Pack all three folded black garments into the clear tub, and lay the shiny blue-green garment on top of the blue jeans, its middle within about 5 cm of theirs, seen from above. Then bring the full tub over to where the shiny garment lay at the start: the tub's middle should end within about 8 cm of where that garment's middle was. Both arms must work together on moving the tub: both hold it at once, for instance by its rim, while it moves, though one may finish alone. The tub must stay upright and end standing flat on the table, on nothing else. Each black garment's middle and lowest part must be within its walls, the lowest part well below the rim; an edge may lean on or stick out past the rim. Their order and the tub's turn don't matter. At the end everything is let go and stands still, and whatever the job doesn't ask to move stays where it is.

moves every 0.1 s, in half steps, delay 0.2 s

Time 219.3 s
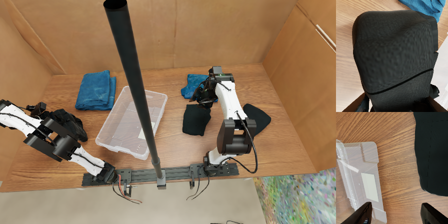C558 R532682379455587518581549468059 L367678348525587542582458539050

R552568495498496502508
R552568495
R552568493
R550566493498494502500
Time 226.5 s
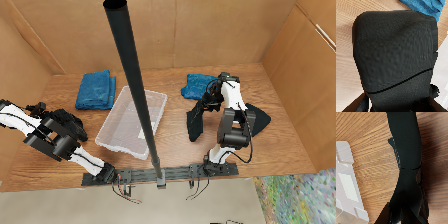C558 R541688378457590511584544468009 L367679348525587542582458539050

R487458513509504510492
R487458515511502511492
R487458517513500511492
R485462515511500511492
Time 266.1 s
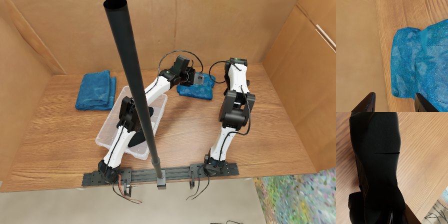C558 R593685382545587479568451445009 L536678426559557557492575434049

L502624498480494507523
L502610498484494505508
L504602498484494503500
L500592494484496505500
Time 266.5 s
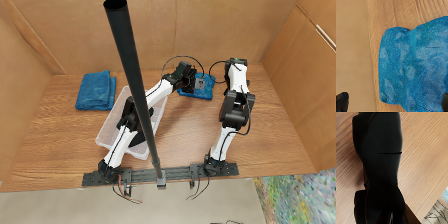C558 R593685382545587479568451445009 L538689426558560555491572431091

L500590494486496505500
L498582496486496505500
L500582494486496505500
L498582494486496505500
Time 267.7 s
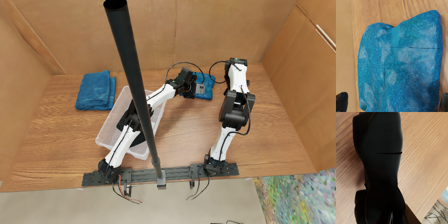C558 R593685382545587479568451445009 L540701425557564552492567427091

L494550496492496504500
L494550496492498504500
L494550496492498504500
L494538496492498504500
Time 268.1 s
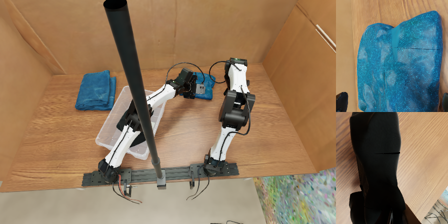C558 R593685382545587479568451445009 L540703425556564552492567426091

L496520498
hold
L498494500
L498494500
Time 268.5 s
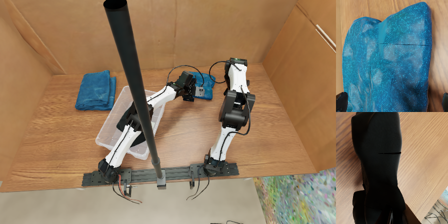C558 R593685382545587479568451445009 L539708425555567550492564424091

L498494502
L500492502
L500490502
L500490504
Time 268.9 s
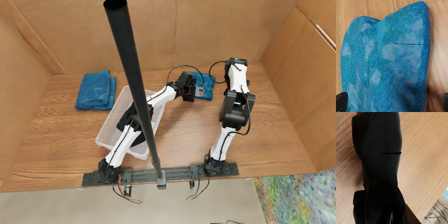C558 R593685382545587479568451445009 L539709424555567550491564423091

L500490504
L502490504
L502490502
L502490504
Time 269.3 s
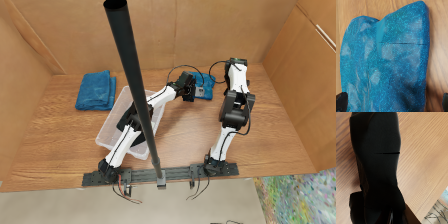C558 R593685382545587479568451445009 L539709424554568550491563423091

L502490504
L502490504
L500494502
hold
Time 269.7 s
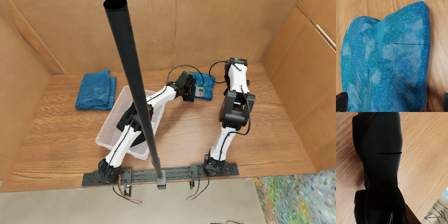C558 R593685382545587479568451445009 L539708424555567550492564423091

hold
hold
hold
hold
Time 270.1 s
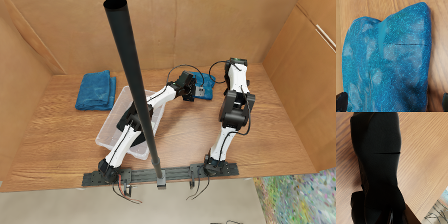C558 R593685382545587479568451445009 L539708424555567550492564423091

hold
hold
hold
hold
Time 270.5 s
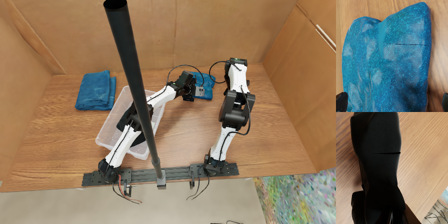C558 R593685382545587479568451445009 L539708424555567550492564423091

hold
hold
hold
hold
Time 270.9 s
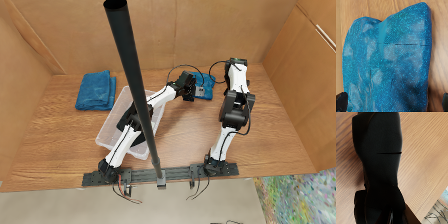C558 R593685382545587479568451445009 L539708425555567550492564424091

hold
hold
hold
hold
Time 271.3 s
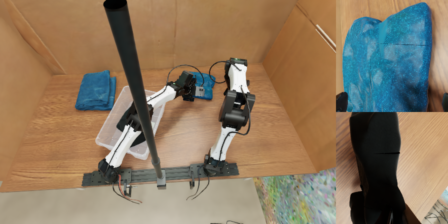C558 R593685382545587479568451445009 L539708425555567550492564424091

hold
hold
hold
hold
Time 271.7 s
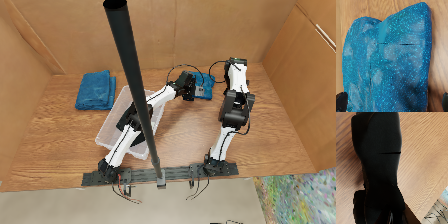C558 R593685382545587479568451445009 L539708425555567550492564424091

hold
hold
hold
hold
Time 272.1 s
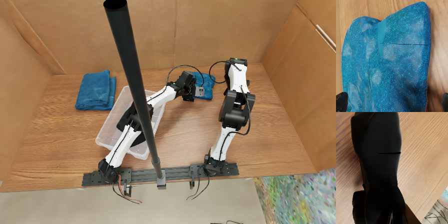C558 R593685382545587479568451445009 L539708424555567550492564423091

hold
hold
hold
hold
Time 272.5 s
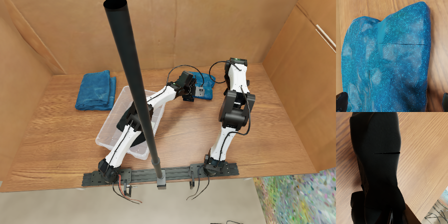C558 R593685382545587479568451445009 L539709424555567550492564423091

hold
hold
hold
hold
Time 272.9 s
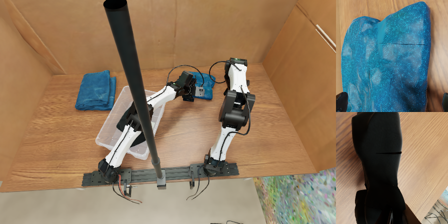C558 R593685382545587479568451445009 L539709424555567550492564423091

hold
hold
hold
hold
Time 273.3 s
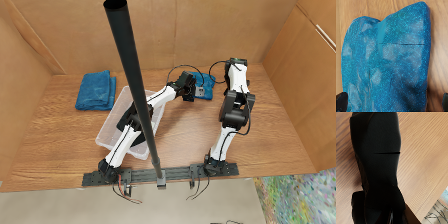C558 R593685382545587479568451445009 L539709424555567550492564423091

hold
hold
hold
hold
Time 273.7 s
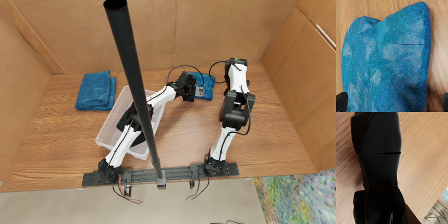C558 R593685382545587479568451445009 L539709424555567550492564423091

hold
hold
L512518507502502498500
L521540515504504498500
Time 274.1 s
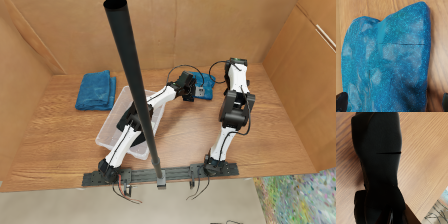C558 R593685382545587479568451445009 L539709424555567550492564423091

L523560517502506498500
L521582515
L514592509496504504500
L510588507496504504500
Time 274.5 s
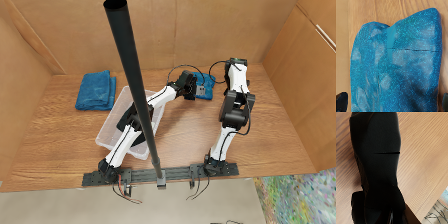C558 R593685382545587479568451445009 L542707427558563552493567426091

L508574504
L506568502
L504570504496502506486
L502578506494500508486
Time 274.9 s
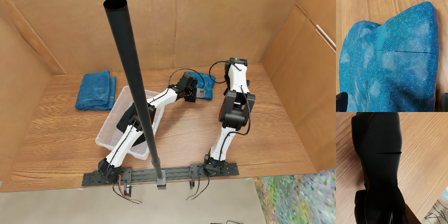C558 R593685382545587479568451445009 L543713428559562552493568427091

L502576508492500508492
L499568510494500506484
L501558512496500504484
L503554510496502504493
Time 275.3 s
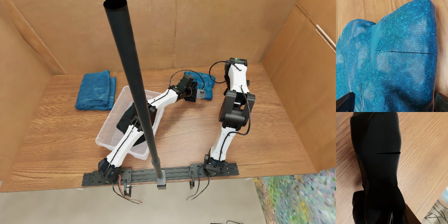C558 R593685382545587479568451445009 L544717428558563551492567426069

L500552508496502504460
L498552506496500504460
L496550506496500504460
L494550506496500506477
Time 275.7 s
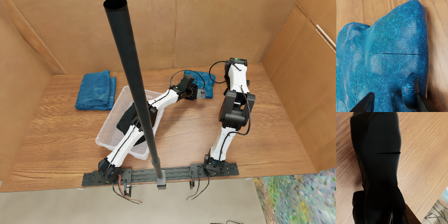C558 R593685382545587479568451445009 L545718429559563550491567426023

L496550506496500504491
L496550506496500504492
L494548504496498504492
L492538504496498504492
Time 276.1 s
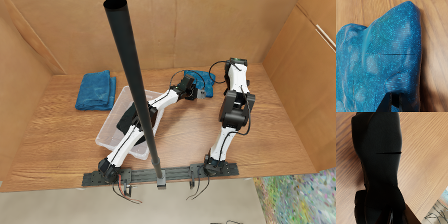C558 R593685382545587479568451445009 L545719429559563550491567426009

L492526504
L494510506
L494498506
L496498504
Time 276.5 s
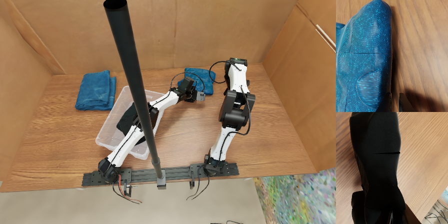C558 R593685382545587479568451445009 L545724429559565549490565425009

L496498504
L496498502
L498498502
hold
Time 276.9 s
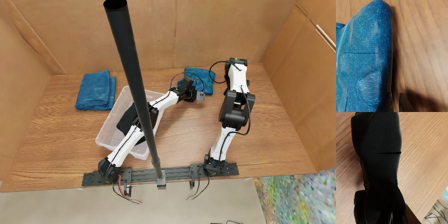C558 R593685382545587479568451445009 L545724429558565549490565425009

hold
hold
hold
hold
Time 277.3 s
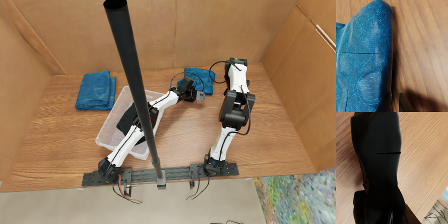C558 R593685382545587479568451445009 L545724429558565549490565425009

hold
hold
hold
hold
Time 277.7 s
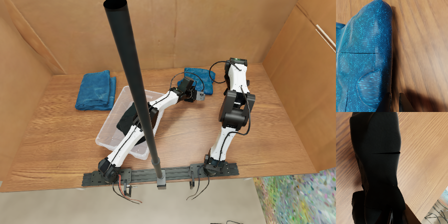C558 R593685382545587479568451445009 L545724429558565549490565425009

hold
hold
hold
hold
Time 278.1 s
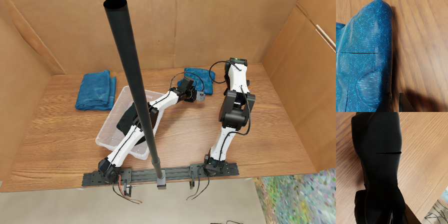C558 R593685382545587479568451445009 L544724429558565549490565425009

hold
hold
hold
hold
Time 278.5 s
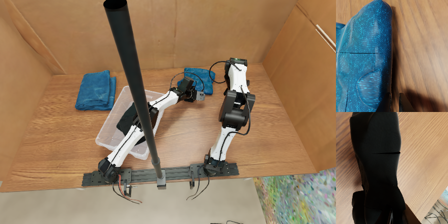C558 R593685382545587479568451445009 L544724429558565549490565425009

hold
hold
hold
hold
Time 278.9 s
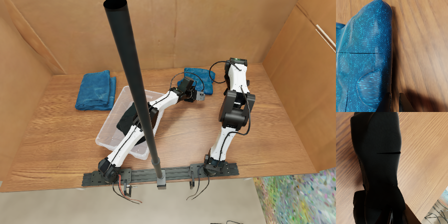C558 R593685382545587479568451445009 L544724429558565549490565425009

hold
hold
hold
hold
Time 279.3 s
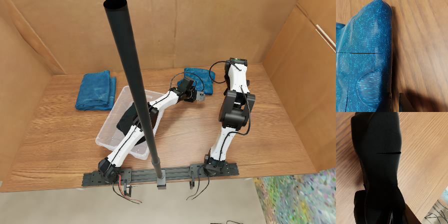C558 R593685382545587479568451445009 L544724429558565549490565425009

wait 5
L488452499
L476406499
L468358500
L468318506510500493492
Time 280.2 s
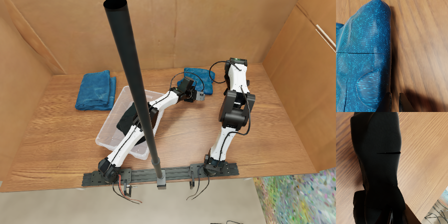C558 R593685382545587479568451445009 L543724428556568547489563423009

L485338511515502489492
L492330506521504483492
L488330499521506483492
L482328493517506487492
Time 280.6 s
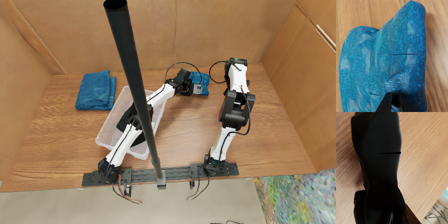C558 R593685382545587479568451445009 L537706430555567550491564424009

L490358491513506489492
L492354494511508489492
L504380492511508489492
L514398499515508485492
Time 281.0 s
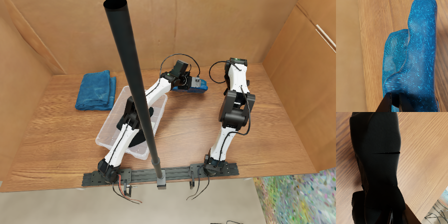C558 R593685382545587479568451446009 L532693430555566551492565425009

L516446495509508488492
L516460491507510490492
L516460491507510490492
L514460491505510490492
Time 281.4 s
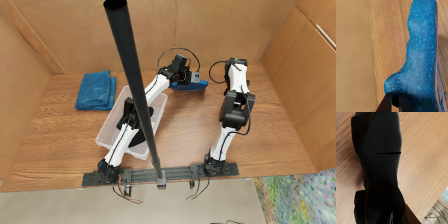C558 R593685382545587479568451446009 L531684431556563554493568427009

L513466489502508492492
L508466492504506494492
L506468494504504496492
L504468496504502496492
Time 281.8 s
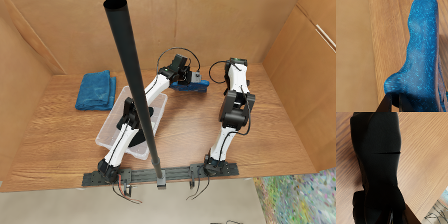C558 R593685382545587479568451446009 L533684430559562552492568427009

L502470498
L502476498
L500484500
L500492500
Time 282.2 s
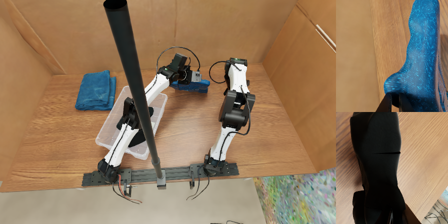C558 R593685382545587479568451446009 L533681430560561552493569428009

hold
hold
L498504500
L498504500
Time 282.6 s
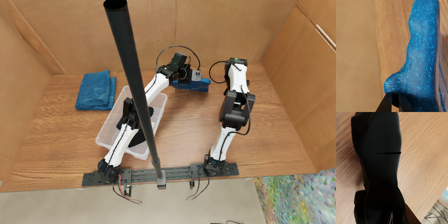C558 R593685382545587479568451446009 L533679430561560553493570429009

L498504500
L500504500
L498506500
L498504502
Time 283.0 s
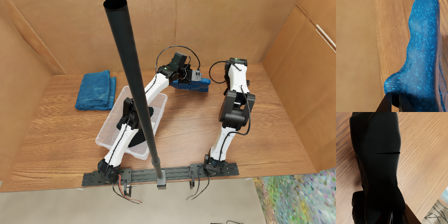C558 R593685382545587479568451446009 L533679430561560553493570429009

L498504502
L500506502
L500504502
L500504502
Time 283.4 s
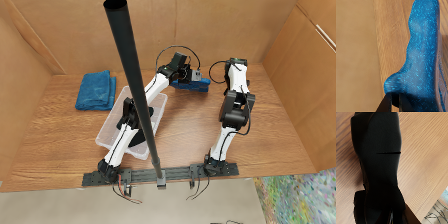C558 R593685382545587479568451446009 L533679430561560552493570429009

L500504502
hold
hold
hold
